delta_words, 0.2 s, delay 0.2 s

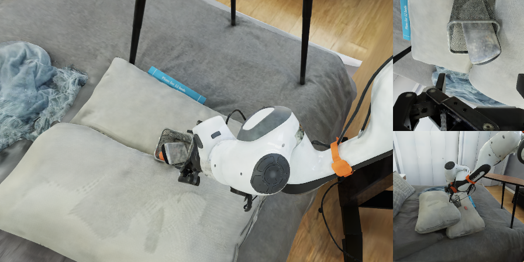R -29 795 348, -44 77 46, -32 35 -88, 88. Camera 682, 0 89 45, 100 0 0

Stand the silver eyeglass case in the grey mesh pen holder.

R right 13 down 2 away 3 tipright 1
